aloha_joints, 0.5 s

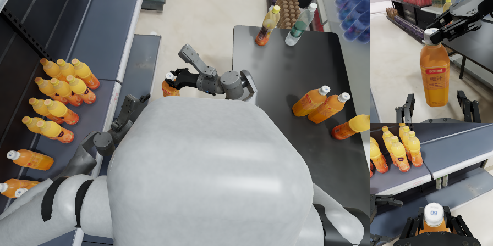R joints 25 9 -34 -97 6 45 39, 457 128 247, 35 83 -43, 92 -39 -1, 31. L joints 37 51 4 -122 -36 -3 -5, 382 183 177, 82 -52 -24, -53 -85 0, 71. Camera 17 26 894, 37 4 -93, 11 -99 0
[0.649, 0.892, 0.072, -2.123, -0.634, -0.046, -0.079, 0.98, 0.443, 0.157, -0.592, -1.697, 0.101, 0.781, 0.672, 0.43]

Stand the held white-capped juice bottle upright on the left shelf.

[0.649, 0.892, 0.072, -2.122, -0.637, -0.045, -0.079, 1.00, 0.446, 0.154, -0.590, -1.697, 0.102, 0.774, 0.673, 0.00]
